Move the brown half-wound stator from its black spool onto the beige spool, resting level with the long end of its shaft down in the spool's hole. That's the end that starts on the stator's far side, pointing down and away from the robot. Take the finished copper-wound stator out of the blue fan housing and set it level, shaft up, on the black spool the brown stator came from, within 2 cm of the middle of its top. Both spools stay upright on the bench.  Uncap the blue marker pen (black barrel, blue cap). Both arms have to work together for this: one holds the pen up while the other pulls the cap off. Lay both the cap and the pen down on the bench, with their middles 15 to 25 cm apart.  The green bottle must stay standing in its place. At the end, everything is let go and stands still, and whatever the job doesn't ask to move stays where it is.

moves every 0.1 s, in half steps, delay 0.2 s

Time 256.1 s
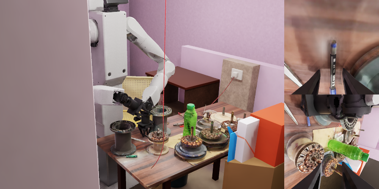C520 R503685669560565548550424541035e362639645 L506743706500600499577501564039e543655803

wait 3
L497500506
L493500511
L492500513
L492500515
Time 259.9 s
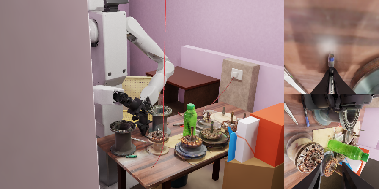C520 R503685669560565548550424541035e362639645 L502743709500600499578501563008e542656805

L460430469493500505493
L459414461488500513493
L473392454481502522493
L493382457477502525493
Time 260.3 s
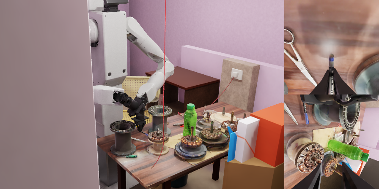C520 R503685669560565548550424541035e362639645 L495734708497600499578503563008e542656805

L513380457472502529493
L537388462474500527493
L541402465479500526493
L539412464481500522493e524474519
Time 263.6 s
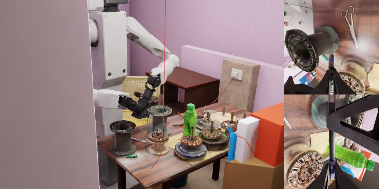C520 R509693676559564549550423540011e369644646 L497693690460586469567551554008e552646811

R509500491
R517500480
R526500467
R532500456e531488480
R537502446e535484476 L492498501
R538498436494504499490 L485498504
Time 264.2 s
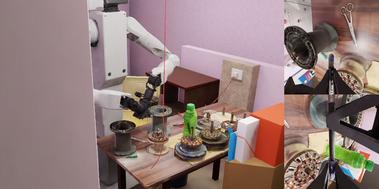C520 R512693675558563552548422540011e372644646 L499693689462587468567549555008e552645811

R537498432494508499490 L481500508500506504493
R527500445494506501490 L479502509
R512500485 L504502499
R506498503e505492493 L509498493
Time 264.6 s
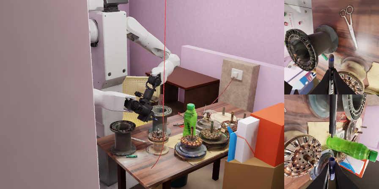C520 R519692664560564548550423540011e378643642 L497693691460586469568551554008e553645811

R499504508e501492494 L509498495
R496504503 L504500499
hold
hold
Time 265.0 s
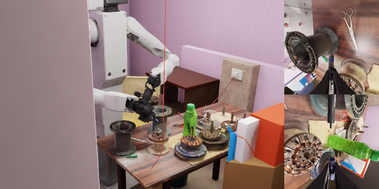C520 R519693665559565549550424541011e380642641 L497694691460586469567551554008e552645811

hold
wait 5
R500508486496498503490 L500512500504496497493
R497516471491496509490 L500524498507494493493
R498534435479492520490 L496552498514488488493
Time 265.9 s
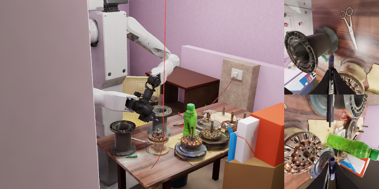C520 R520693664559565548550424541011e380642641 L497694691460586469567550554008e552645811

R497548407470490529490 L486576498518482484493
R499556395464486532490e568456458 L480596496523478481493
R497558397462484534490e576450457 L476604497527476479493
R480578399457482539490e575456465 L476600495523478481493
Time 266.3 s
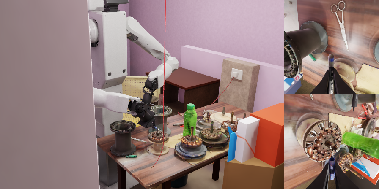C520 R517701650545580540559440554011e386638637 L499705691475593475566535567008e549650807

R473592396453482540490e578468475 L477592489516484486493
R474590420459484537490 L479586487509492493493
R478582451466486530490 L483582488
R487580488482490518490 L480568483
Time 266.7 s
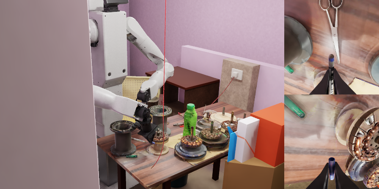C520 R512718632519596519563473573011e398632632 L496725690491599486559517579008e540658799

R493578509495494507490e540500503 L480558479e463524477
R499570512e534498502 L477544475e465522475
R502558496 L470538480
R517532492 L479528487
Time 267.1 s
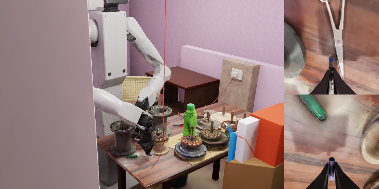C520 R508733630507599510560488579011e406633634 L495737687492599487558515580008e534662795

R506528501 L491522495
R503516506500500500517 L494512499502502502515
R501508506500500500517 L494506501502502502515
R500504504500500500515 L494502501500500502512
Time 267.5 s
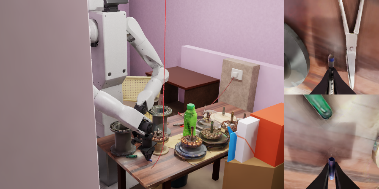C520 R509741629507599508560489579011e410634635 L492743684491599487558516580008e530665791

L494500501
L494500501
L496502501
hold
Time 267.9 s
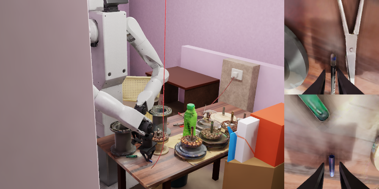C520 R509741629507599508560489579026e410635635 L492743684491599487558516580021e530665791

hold
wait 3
R500480500506510503500 L501480504
R500460500512520503500 L503460508
R508440497518528504528 L512428532
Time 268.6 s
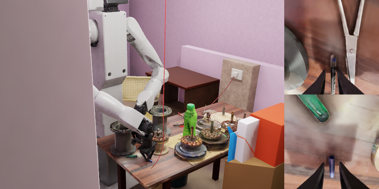C520 R508741630506599509561489578026e410635635 L492743684491599487558516580021e531665792

R511432489519534506528 L528404552
R535434478521538507516e526470483 L532400583507506491500
R556442475524542505500e548470488 L516404599514514486500
R574444473518536504500 L497430602514518486500
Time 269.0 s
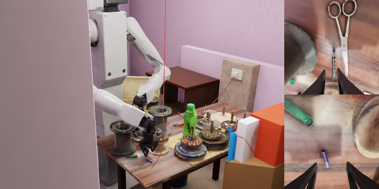C520 R510731631505597522577482561052e410633634 L491727690490599488559516579021e535662797

R585446494516528502500 L497456606512516487500
R581454514520532502500 L500480583509512491500
R574460517526540505500 L507494559507506493500
R586450523533554508500 L513500528
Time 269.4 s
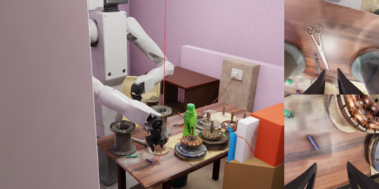C520 R523721627509594533591479536053e420629634 L490714709497600497569504573021e541656806

R602442525539564513500 L509500509e523482497
R619430535541566511500 L506498501e524482489
R628428544539564509500 L512496498
R617432545537558509500 L517494492
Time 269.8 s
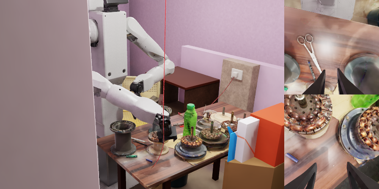C520 R540710630520585549598483491053e432630639 L490715716499600500570501571021e543654810

R602440537533552508500 L508498499
R569460525523536507500 Le517486492
R544474518516522504500 Le519484490
R518490504506512503500 L506496497
